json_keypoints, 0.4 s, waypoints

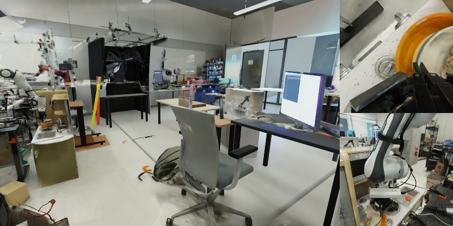R 504 190 93, -13 21 -97, 61 78 8, 4. Camera 920 -2489 691, 47 86 -22, 88 -48 0
{"arm": {"points": [519.7, 165.5, 209.4, 496.5, 181.0, 92.1, 511.2, 199.7, 94.1]}}

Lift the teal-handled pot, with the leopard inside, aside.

{"arm": {"points": [510.2, 151.8, 266.7, 486.9, 166.6, 149.4, 499.2, 182.4, 150.7]}}
